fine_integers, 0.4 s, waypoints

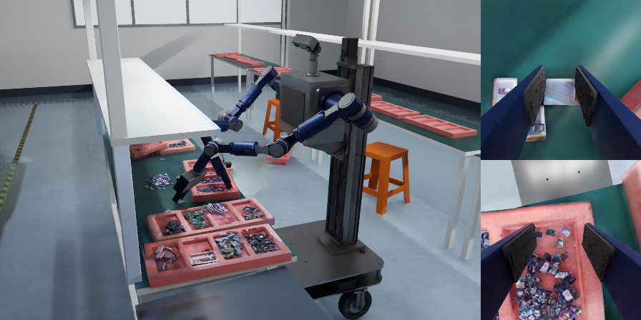R 358 -97 59, -38 9 -92, 23 97 0, 50. L 603 -66 37, 38 -42 -82, -74 -67 0, 31. Camera 940 1678 857, -32 -88 -34, -94 34 0
35844,-9656,5904,-3113,-27198,-664,4965,60301,-6587,3710,25462,-11347,7943,3073

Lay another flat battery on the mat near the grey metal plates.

36089,-9710,5617,-2995,-27195,-620,1679,60237,-6614,3189,25471,-11329,7947,1205
